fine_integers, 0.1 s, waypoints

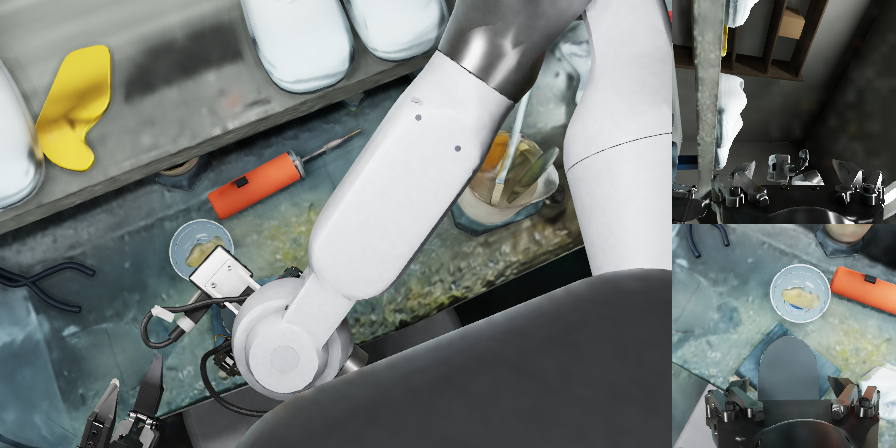R 226 49 68, 19 12 -98, 48 -87 -1, 87. L 194 152 280, 72 -61 33, -18 29 94, 87. Camera 118 -4 1024, 18 -7 -98, -36 -93 0
22561,4872,6777,-29582,-7622,-3255,8711,19423,15235,27981,11167,5918,6641,8656

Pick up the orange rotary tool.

22618,4885,9230,-29589,-7619,-3317,8764,19483,15263,28021,11235,5887,6622,8777
